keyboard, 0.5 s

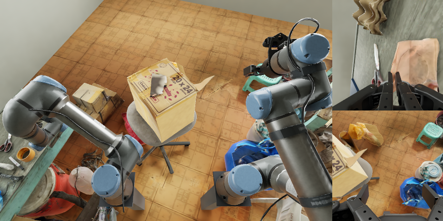R 357 631 530, -1 88 47, 100 1 -1, 87. L -895 1110 538, -74 67 -5, 67 74 6, 6. Camera 1173, -2 86 50, 100 2 0

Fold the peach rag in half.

L> d20 f11 w1 k1 j4 x6
